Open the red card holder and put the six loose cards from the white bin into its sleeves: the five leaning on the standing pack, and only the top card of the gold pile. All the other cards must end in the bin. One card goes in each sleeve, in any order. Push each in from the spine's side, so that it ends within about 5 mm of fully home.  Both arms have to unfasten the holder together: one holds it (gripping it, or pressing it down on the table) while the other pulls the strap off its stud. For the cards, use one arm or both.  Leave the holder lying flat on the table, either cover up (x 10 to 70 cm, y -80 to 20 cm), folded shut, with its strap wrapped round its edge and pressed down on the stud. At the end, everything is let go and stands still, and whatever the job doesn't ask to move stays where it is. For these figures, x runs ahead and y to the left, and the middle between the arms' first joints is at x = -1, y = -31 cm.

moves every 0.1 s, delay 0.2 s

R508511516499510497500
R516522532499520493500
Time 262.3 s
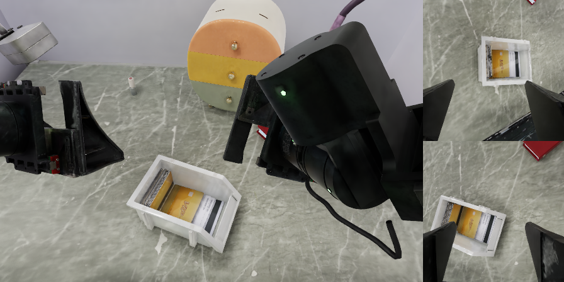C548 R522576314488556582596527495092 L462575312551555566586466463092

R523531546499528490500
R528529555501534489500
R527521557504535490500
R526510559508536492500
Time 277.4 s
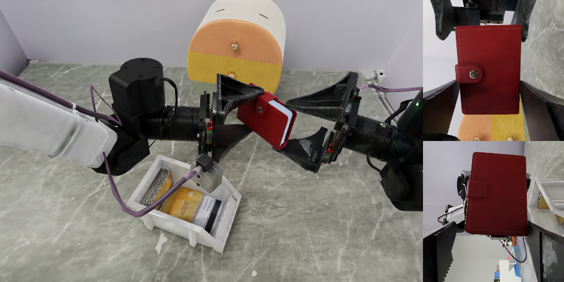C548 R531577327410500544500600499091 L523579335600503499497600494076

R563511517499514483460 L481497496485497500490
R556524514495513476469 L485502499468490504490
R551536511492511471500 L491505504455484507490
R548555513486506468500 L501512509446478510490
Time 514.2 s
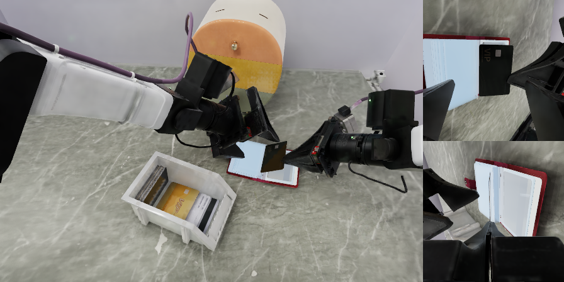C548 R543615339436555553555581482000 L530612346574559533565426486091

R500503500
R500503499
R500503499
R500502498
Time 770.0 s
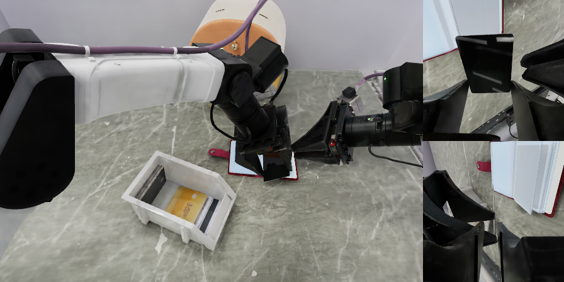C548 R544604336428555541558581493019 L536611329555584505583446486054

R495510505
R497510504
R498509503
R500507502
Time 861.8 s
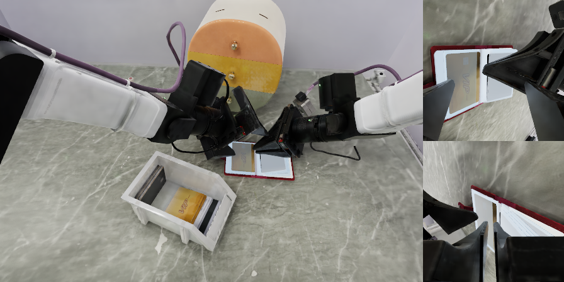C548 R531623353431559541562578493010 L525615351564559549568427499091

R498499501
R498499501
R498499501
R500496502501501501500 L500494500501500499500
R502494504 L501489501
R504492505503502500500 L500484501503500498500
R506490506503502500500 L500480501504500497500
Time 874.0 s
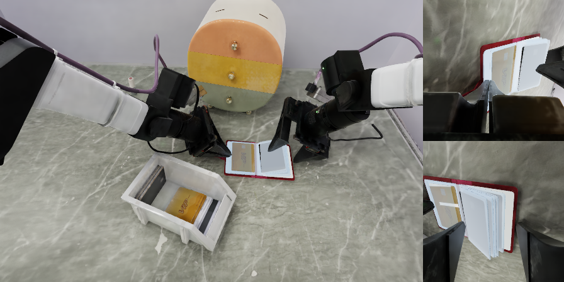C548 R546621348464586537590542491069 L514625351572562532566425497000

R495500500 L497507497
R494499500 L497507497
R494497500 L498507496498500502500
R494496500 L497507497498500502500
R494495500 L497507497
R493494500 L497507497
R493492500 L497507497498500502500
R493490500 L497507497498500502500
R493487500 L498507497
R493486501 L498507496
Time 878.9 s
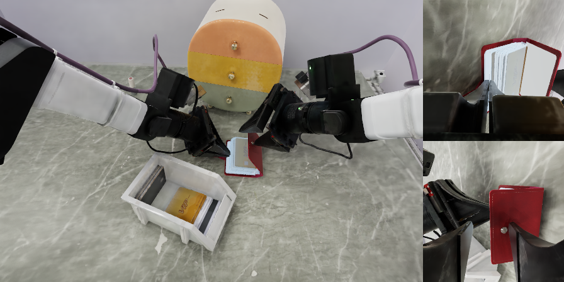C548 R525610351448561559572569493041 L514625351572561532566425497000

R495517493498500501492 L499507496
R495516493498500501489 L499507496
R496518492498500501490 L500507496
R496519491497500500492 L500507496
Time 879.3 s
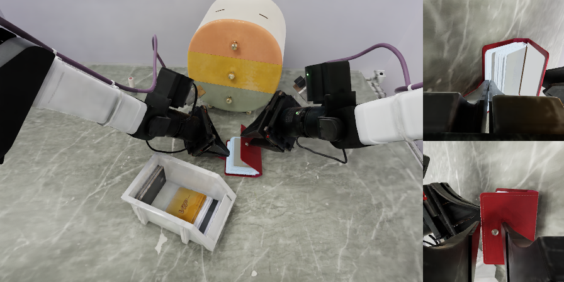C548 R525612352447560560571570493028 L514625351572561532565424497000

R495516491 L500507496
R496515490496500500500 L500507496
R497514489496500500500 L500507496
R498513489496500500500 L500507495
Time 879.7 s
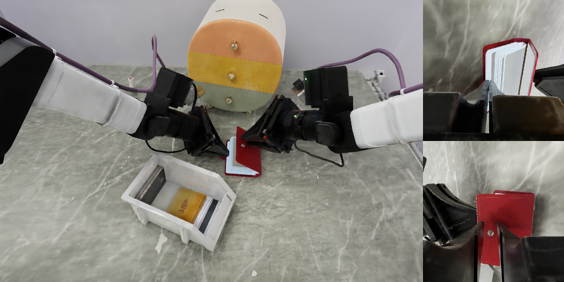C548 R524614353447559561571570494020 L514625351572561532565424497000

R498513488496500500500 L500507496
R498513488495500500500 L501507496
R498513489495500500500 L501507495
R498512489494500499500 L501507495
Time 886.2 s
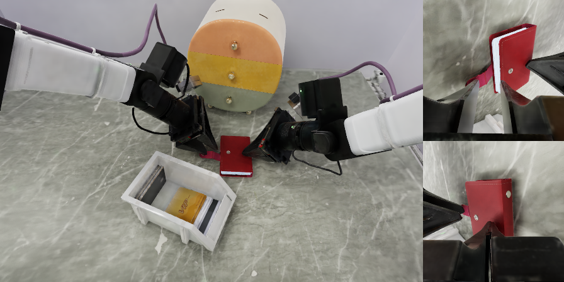C548 R524620349445563555571570490000 L503620350564575520577437490027

R505504506501504498500 L476487500495495503500
R505504506501504498500 L484488500496496502500
R505504506502504498500 L496484502
R505504506501504498500 L508481504503501495500
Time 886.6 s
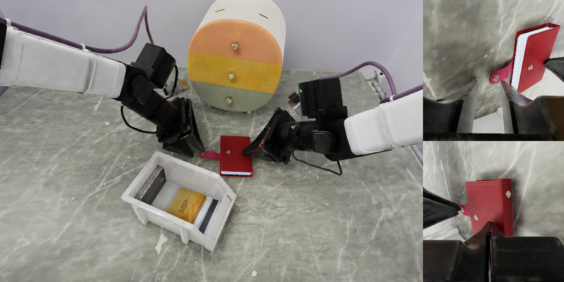C548 R524620349445563555571570490000 L493624350557581516582443500028

R505504506501504498500 L510483504503501495500
R505505506501504498500 L510486504503501495500
R505504506501504498500 L510488504503501495500
R505504506502504498500 L510491504503501495500
R505505506501504498500 L510493504503501495500
R505504506501504498500 L510493504503501496500
R505505506501504498500 L510493504503501496500
R505505506501504498500 L510493504503501496500
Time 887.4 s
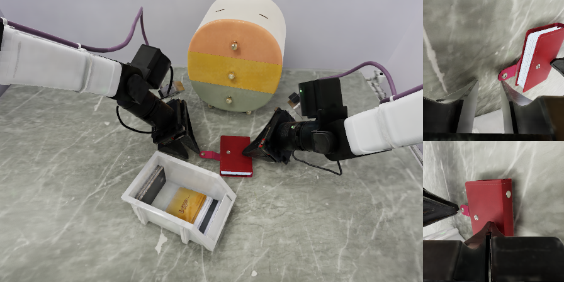C548 R524620349445563555571570490000 L493624350557581516582442500028

R505504506501504498500 L510493504503501495500
R505505506501504498500 L510493504503501495500
R505505506501504498500 L510493504503501496500
R505504506501504498500 L509493504503500497500
R505505506501504498500 L507494504503500497500
R505505506501504498500 L505494504502500497500
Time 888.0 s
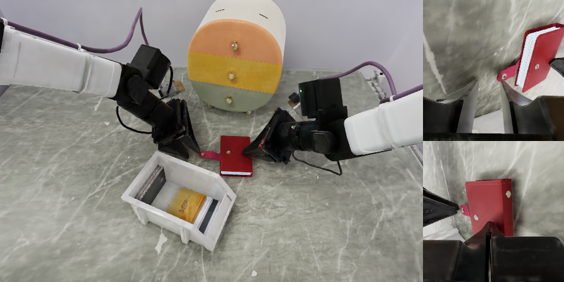C548 R524620349445563555571570490000 L493624350558580517581441499028

R505504506501504498500 L504494503
R505505506501504498500 L503494502
R505505506501504498500 L503495501
R505504506501504498500 L503495501
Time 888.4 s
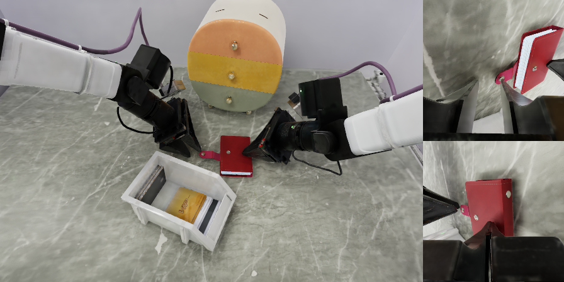C548 R524620349445563555571570490000 L494624351559579518580440498028

R505505506501504498500 L502495501
R505505506501504498500 L502495501
R505504506501504498500 L502495501
R505504506501504498500 L502495501
R505505506501504498500 L502495501
R505504506501504498500 L502495501
R505504506501504498500 L502496501
R505504506501504498500 L502496501
R505504506502504498500 L502496501
R505504506502504498500 L502496500
R505504506501504498500 L501497500
R505505505501504498500
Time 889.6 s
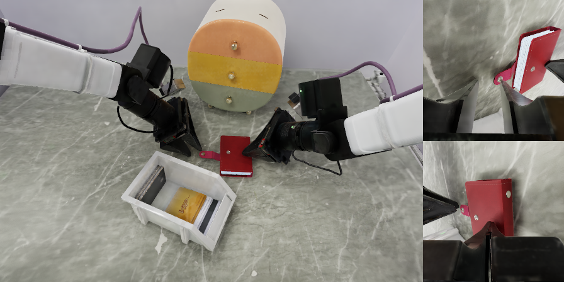C548 R524620349445563555571570490000 L494623352559578518580440499028

R505505505501504498500
R505505506501504498500
R505505506501504498500 L504500498
R505505505501504498500 L509500497500501501500
R505505505501504498500 L513500497
R505505505501504498500 L516501497501502501500
R505505505501504498500 L514504498
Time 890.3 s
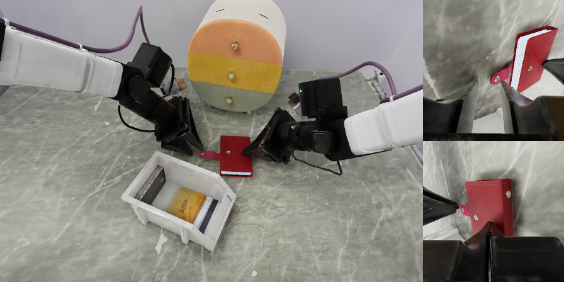C548 R524620349445563555571570490000 L497622351560578518579439497028

R505505505501504498500 L512507498500501502500
R505505505501504498500 L510504499501499502500
R505505505501504498500 L510499500503497502500
R505505505501504498500 L512494500504496502500
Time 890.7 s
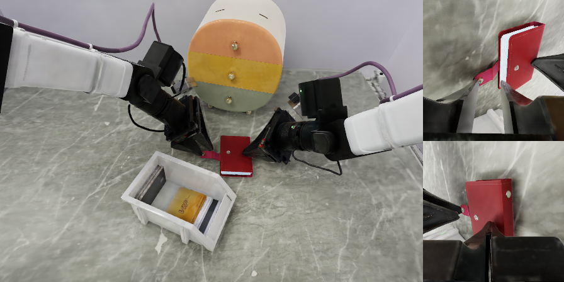C548 R524620349445563555571570490000 L501621350561577517579439495028

R505505505501504498500 L515490500506496502500
R505505505501504498500 L521482500509494501500
R505505505501504498500 L526475499512493500500
R505505505501504498500 L531473499514493498500
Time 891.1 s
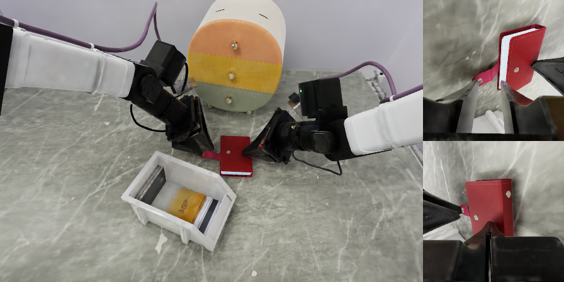C548 R524620349445563555571570490000 L501621350557580520581442498029

R505505505501504498500 L528474499515493497500
R505505505501504498500 L514478506513491498500
R505505505501504498500 L505484511511491499500
R505505505501504498500 L502487514509492499500
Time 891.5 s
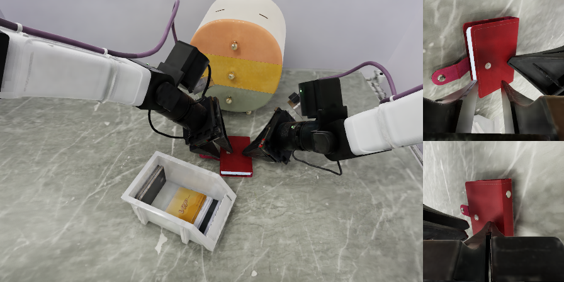C548 R524620349445563555571570490000 L513616345559577526580440494029

R505505505501504498500 L502490511508493500500
R505505505501504498500 L503491508507495500500
R505505505501504498500 L505493506507496500500
R505505505501504498500 L505493506507496500500
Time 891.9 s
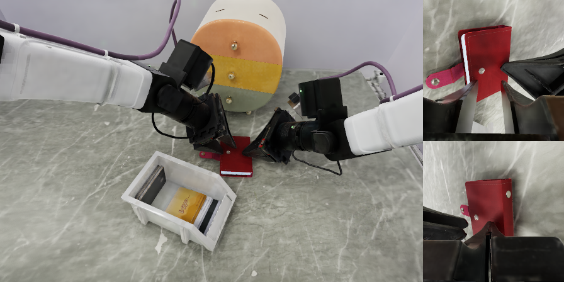C548 R524620349445563555571570490000 L513616348557575532580440497029

R505505505501504498500 L503493507506496500500
R505505505501504498500 L500494508506496500500
R505505505501504498500 L498494508505497500500
R505505505501504498500 L498494508505497500500
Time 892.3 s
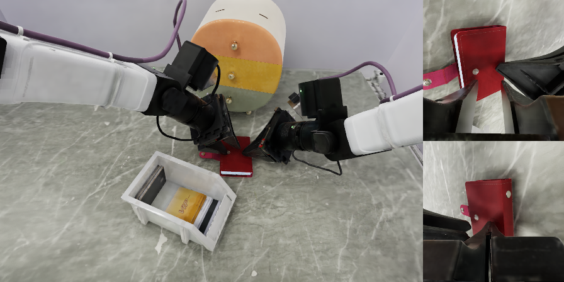C548 R524620349445563555571570490000 L515615347557575533580441496029

R505505505501504498500 L498494508505497500500
R505505505501504498500 L498494507505497500500
R505505505501504498500 L498494506505498499500
R505505505501504498500 L498495504503498499500
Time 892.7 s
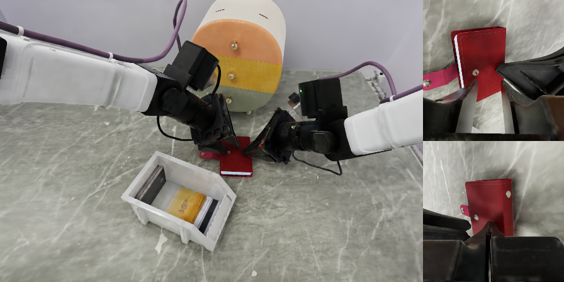C548 R524620349445563555571570490000 L515615348557575535580441496029

R505505505501504498500 L498495501
R505505505501504498500 L499494501
R505505505501504498500 L500494501
R505505505501504498500 L500497500
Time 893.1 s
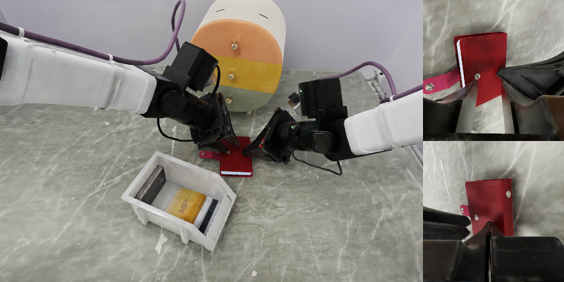C548 R524620349445563555571570490000 L515615349556574538580441496029

R505505505501504498500
R505505505501504498500 L499503499
R505505505501504498500 L499503499
R505505505501504498500 L499502499
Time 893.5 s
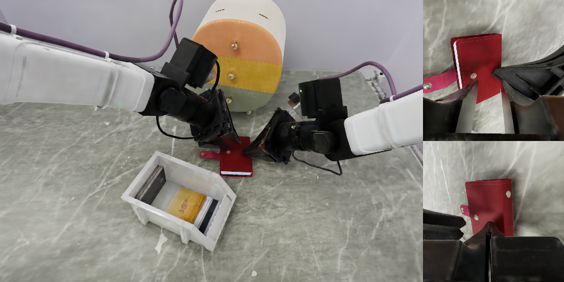C548 R524620349445563555571570490000 L515613349557573538580440496029

R505505505501504498500 L499502499
R505505505501504498500 L499502499
R505505505501504498500 L500502499
R505505505501504498500 L500502499
R505505505501504498500 L500502498
R505505505501504498500 L486504500496503501500
R505505505501504498500 L473506500493506501500
R505505505501504498500 L463509499490509501500
R505505505501504498500 L454511502489510502500
R505505505501504498500 L456514499488511501500
R505505505501504498500 L463515495488513501500
R505505505501504498500 L479512493491512500500
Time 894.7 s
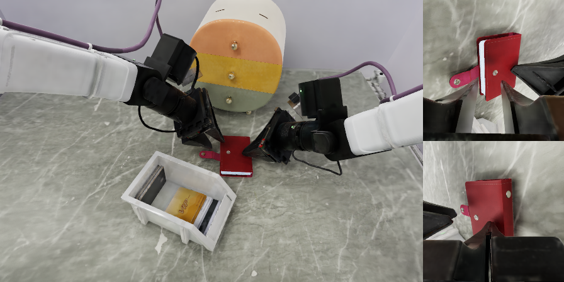C548 R524620349445563555571570490000 L502616352557576529580440498029

R505505505501504498500 L490512494494510500500
R505505505501504498500 L497515494495507500500
R505505505501504498500 L500518495495506500500
R505505505501504498500 L500519497496504500500
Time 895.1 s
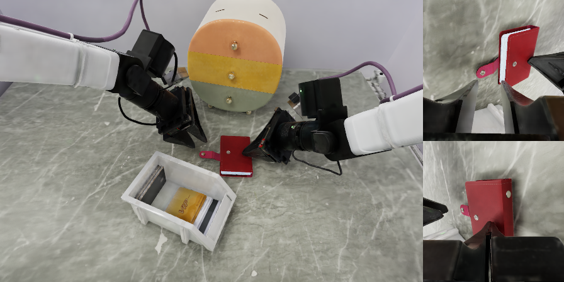C548 R524620349445563555571570490000 L497616351559578522580440496029

R505505505501504498500 L499520498496503500500
R505505505501504498500 L499519499497503500500
R505505505501504498500 L499520499497503500500
R505505505501504498500 L499522500497503500500
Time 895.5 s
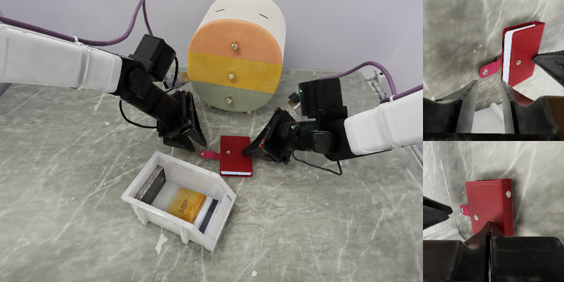C548 R524620349445563555571570490000 L497618350559578520580440495029

R505505505501504498500 L499521500497503500500
R505505505501504498500 L499518500498502500500
R505505505501504498500 L502515500
R505505505501504498500 L505513500
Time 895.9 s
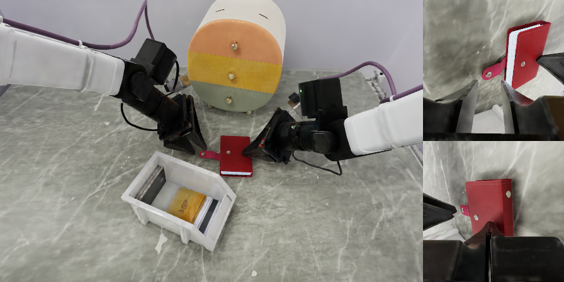C548 R524620349445563555571570490000 L497621350559579518580441496029

R505505505501504498500 L507514499
R505505505501504498500 L509514499498502500500
R505505505501504498500 L510514499
R505505505501504498500 L512514499
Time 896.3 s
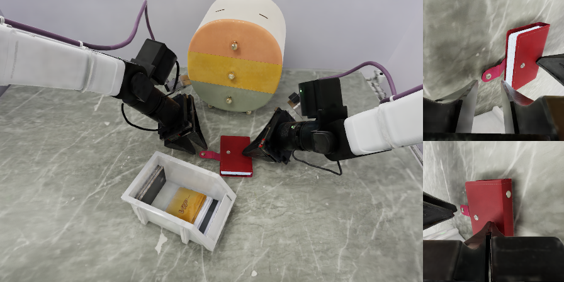C548 R524620349445563555571570490000 L497620350560578519580440495029

R505505505501504498500 L515512499
R505505505501504498500 L516510501
R505505505501504498500 L513508504
R505505505501504498500 L510507505
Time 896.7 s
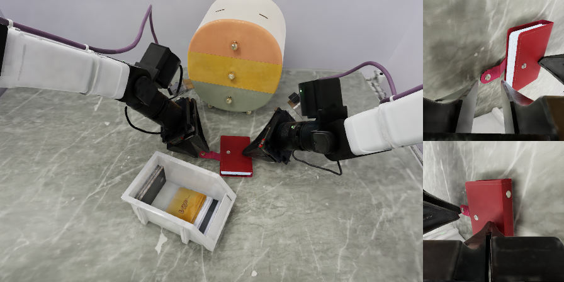C548 R524620349445563555571570490000 L499622349559579517580441495029

R505505505501504498500 L509507504
R505505505501504498500 L508506504
R505505505501504498500 L508507503
R505505505501504498500 L508506503
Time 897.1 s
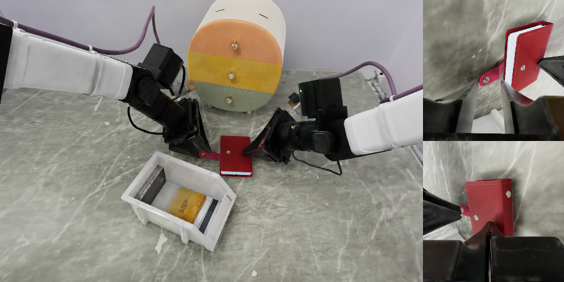C548 R524620349445563555571570490000 L500622349559579517580441496029

R505505505501504498500 L508506502
R505505505501504498500 L505504501
R505505505501504498500 L503501501
R505505505501504498500
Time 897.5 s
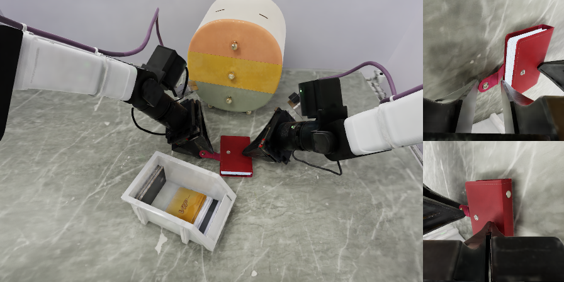C548 R524620349445563555571570490000 L502624350559579517580441496029

R505505505501504498500 L500502499
R505505505501504498500 L499501499
R505505505501504498500 L499502498
R505505505501504498500 L499502498
R505505505501504498500 L499501499
R505505505501504498500 L499502499
R505505505501503498500 L499501499
R505505505501504498500 L499502499
R505505505501504498500 L501498498500499500500
R505505505501504498500 L504495498501498500500
R505505505501504498500 L506492498502498500500
R505505505501504498500 L508490497503497500500
R505505505501504498500 L508487498504496500500
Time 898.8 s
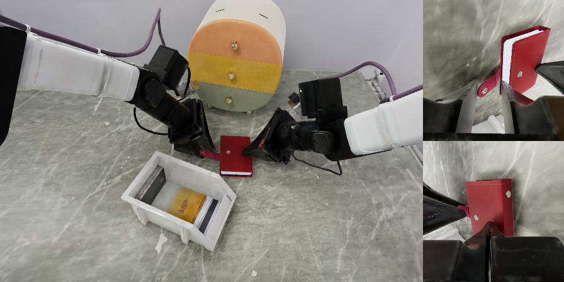C548 R524620349445563555571570490000 L503623350560578517580440495029

R505505505501503498500 L507484500505495501500
R505505505501504498500 L506480502506494501500
R505505505501504498500 L507477502508494501500
R505505505501503498500 L508476502509494500500
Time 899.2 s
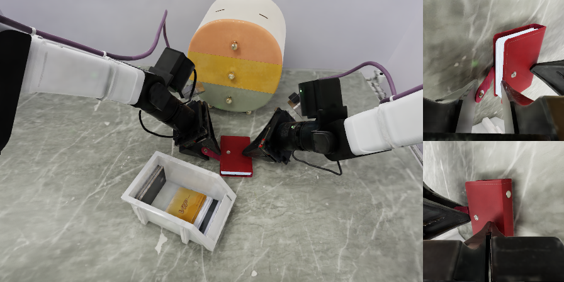C548 R524620349445563555571570490000 L505624349559578518580440496029

R505505505501503498500 L510474502509495499500
R505505505501503498500 L511474502509495498500
R505505506501504498500 L508474504509495498500
R505505506501504498500 L504474505509494498500
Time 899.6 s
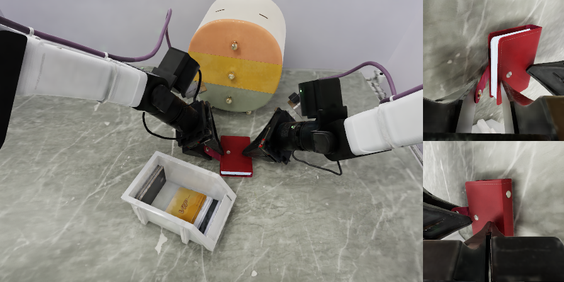C548 R524620349445563555571570490000 L508622348558578522581441496029

R505505506501504498500 L504473506509493498500
R505505505501504498500 L503473506509494498500
R505505505501503498500 L503473506508496498500
R505505505501504498500 L503473506508497497500
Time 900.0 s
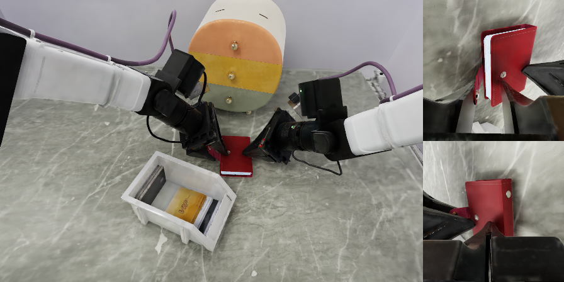C548 R524620349445563555571570490000 L509622347556578526582442497029

R505505505501504498500 L503473506507498497500
R505505505501503498500 L503473506507498497500
R505505505501503498500 L503473506507498497500
R505505505501504498500 L503474506507498497500
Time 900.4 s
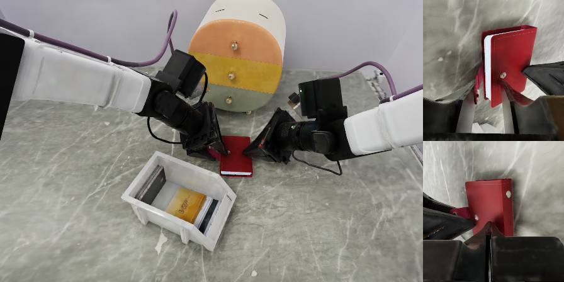C548 R524620349445563555571570490000 L509622348556578527582443497029

R505505506501504498500 L503478505506498497500
R505505506501504498500 L503485505504499497500
R505505505501504498500 L504489504503500497500
R505504506501504498500
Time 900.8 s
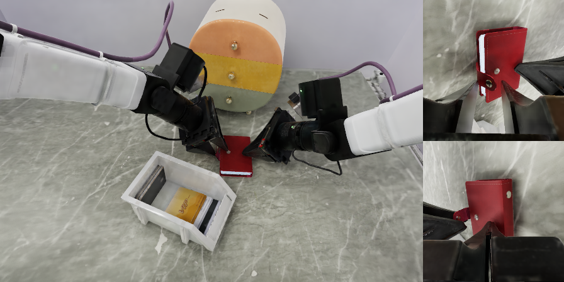C548 R524620349445563555571570490000 L509616349557575533581441496029

R505505505501504498500 L499509498497501501500
R505505505501503498500 L499510498497501501500
R505505505501503498500 L499509498497501501500
R505505505501504498500 L499509498497501501500
R505505505501503498500 L499509498497501501500
R505505505501504498500 L499509498
R505505505501504498500 L499508498
R505505505501504498500 L499507499
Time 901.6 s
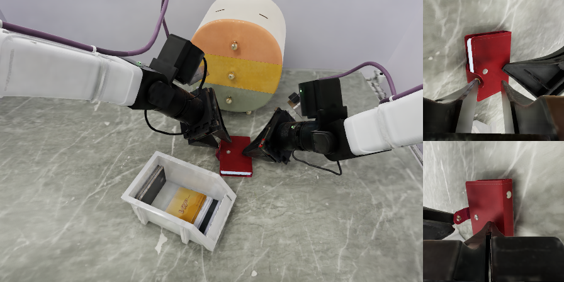C548 R524620349445563555570570490000 L510614349558574534579440495029

R505505505501503498500 L498506499
R505505505501504498500 L497505499
R505505505501504498500 L497505499
R505505505501503498500 L497505499
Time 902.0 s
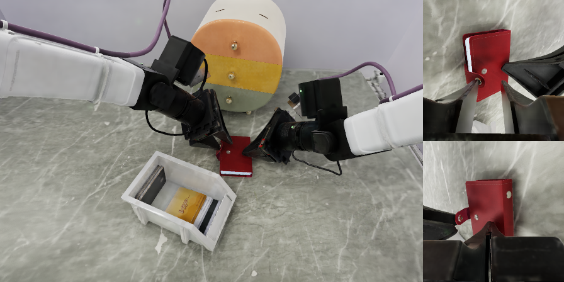C548 R524620349445563555570570490000 L511614349559574533579439494029

R505505505501503498500 L497505499
R505505505501504498500 L497504499
R505504505501504498500 L497503499
R505504505501504498500 L498503499
R505504505501503498500 L498503499
R505504505501503498500 L498503499
R505505505501504498500 L498502499
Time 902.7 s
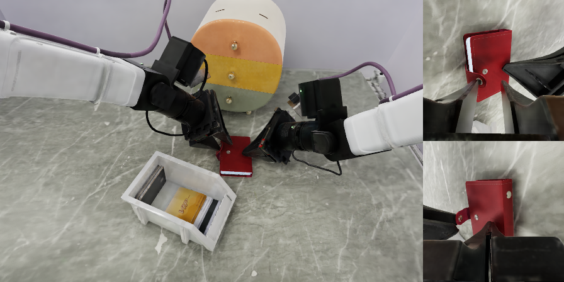C548 R524620349445563555570570490000 L511615349559574532579439495029

R505504505501504498500
R505504505501504498500
R505504505501504498500
R505504505501504498500
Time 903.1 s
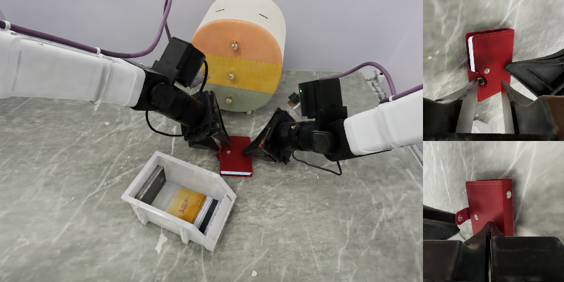C548 R524620349445563555570570490000 L510615349558575532580440495029

R505504505501504498500 L501499500501499500500
R505504505501503498500 L503499501502498500500
R505504505501504498500 L505498502503497500500
R505504505501504498500 L507497502504496500500
R505504505501504498500 L509497502504497499500
R505505505501504498500 L511496502503497498500
R505504505501504498500 L512496502503498498500
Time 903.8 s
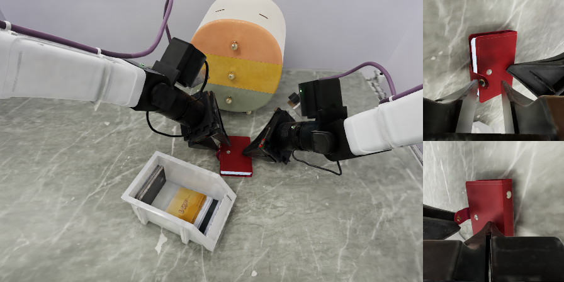C548 R524620349445563555570570490000 L510616349556576534581442496029

R505504505501504498500 L513496502503498497500
R505505505501504498500 L515496503503498497500
R505505505501503498500 L516495503504498497500
R505504505501504498500 L516495503503499496500
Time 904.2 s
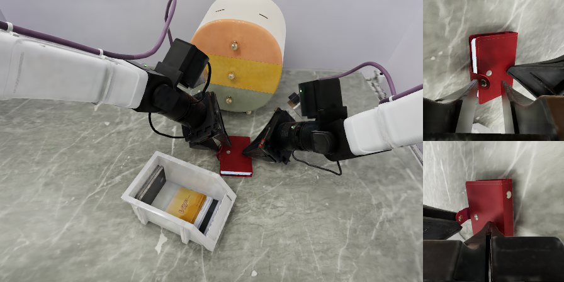C548 R524620349445563555570570490000 L510616349554576535582443497029

R505504505501504498500 L515495503503499496500
R505504505501504498500 L514495503503500496500
R505504505501504498500 L514495503503500496500
R505504505501504498500 L513495503503500496500
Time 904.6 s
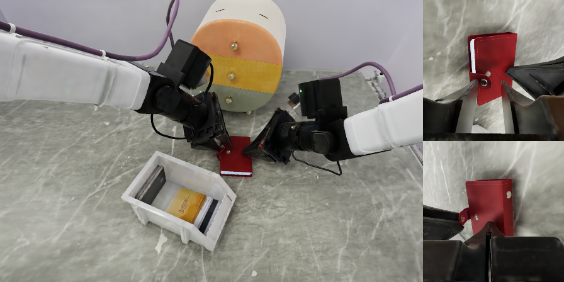C548 R524620349445563555570570490000 L511616349554576536582443497029

R505504505501504498500 L513494503503500496500
R505504505501504498500 L512494503503500496500
R505504505501503498500 L509493503502499497500
R505504505501504498500 L503491505502499498500
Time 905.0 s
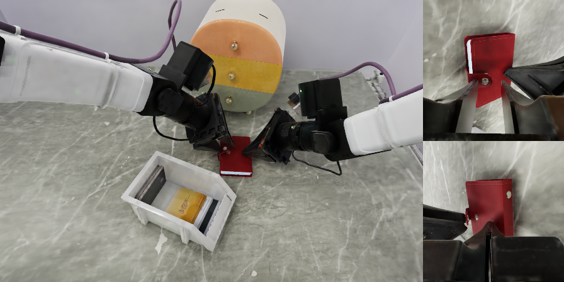C548 R524620349445563555570570490000 L514617349555575536581442496029

R505504505501504498500 L499490506
R505504505501504498500 L497492506
R505504505501504498500 L497493504
R505504505501504498500 L497494503
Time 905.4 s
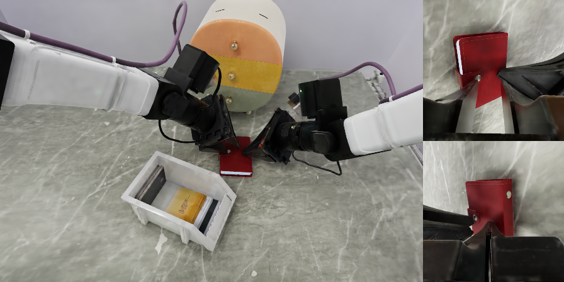C548 R524620349445563555570570490000 L516616349557574537580441496029

R505504505501504498500 L498495502
R505504505501504498500 L498495501
R505504505501504498500 L498496501
R505504505501504498500 L498496501
R505504505501503498500 L498496500
R505504505501504498500 L498496500
R505504505501504498500 L498497500
R505504505501504498500 L498497500
R505504505501504498500 L498497500
R505504505501504498500 L498497500
R505504505501504498500 L499498499
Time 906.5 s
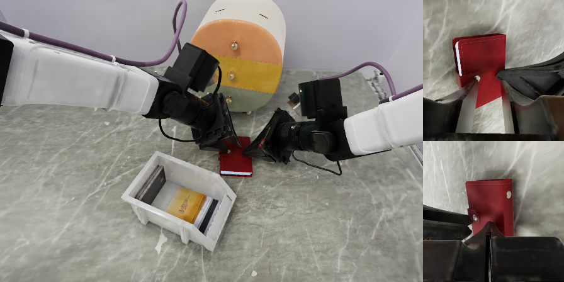C548 R524620349445563555570570490000 L515616349556573538580441496029

R505504505501503498500
R505504505501504498500 L500502499
R505504505501504498500 L500503499
R505504505501504498500 L500502499
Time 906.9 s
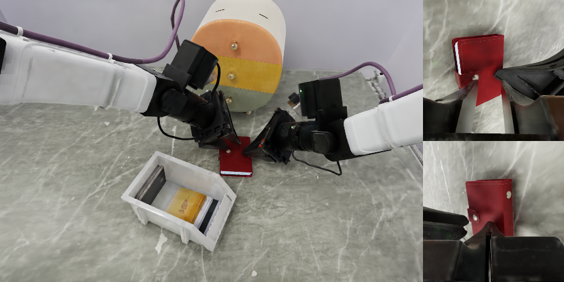C548 R524620349445563555570570490000 L515615350556573538580441495029

R505504505501504498500 L500502499
R505504505501504498500 L500502500
R505504505501504498500 L500502499
R505504505501504498500 L500502500
R505504505501504498500 L500502500
R505504505501504498500 L502503500
R505504505501504498500 L504505500
R505504505501503498500 L505507500
R505504505501504498500 L507508501499501500500
R505504505501504498500 L507509501
R505504505501504498500 L507511501
R505504505501504498500 L506516498
R505504505501504498500 L506519497497501502500
R505504504501504498500 L506521497497501502500
R505504505501504498500 L505522498497501502500
